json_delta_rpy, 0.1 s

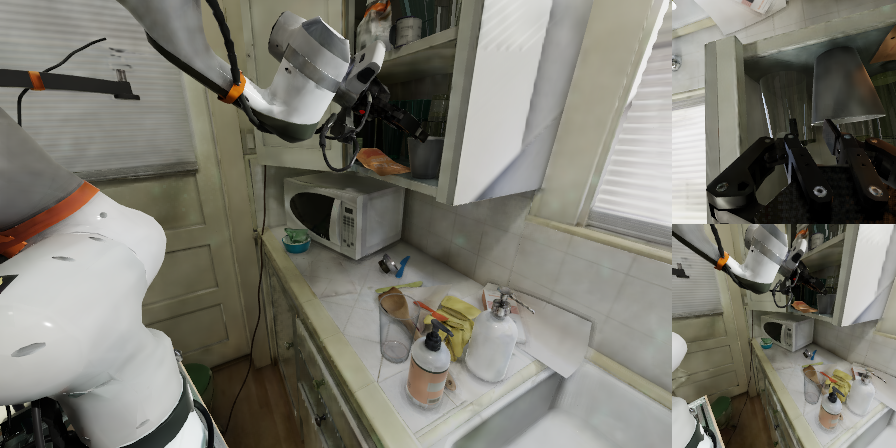R 592 -50 476, 74 -44 -51, 56 82 11, 34. Camera 16 -365 511, 66 66 -37, 71 -71 0

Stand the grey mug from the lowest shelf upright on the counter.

{"arm": {"position": {"x": 0.0, "y": 0.1, "z": -0.3}, "grip": 0.38}}
